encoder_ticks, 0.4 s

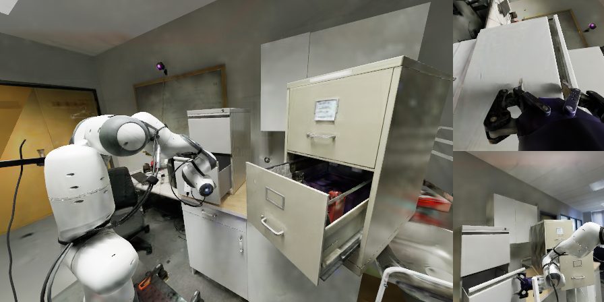R joints 4 2 1 -136 125 125 -48, 623 191 270, 68 73 -10, 18 -3 98, 88. Camera -84 -493 639, 81 53 -24, 54 -84 -5
2092,2068,2059,502,3470,3474,1506,88

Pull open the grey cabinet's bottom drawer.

2090,2023,2059,411,3482,3468,1469,87
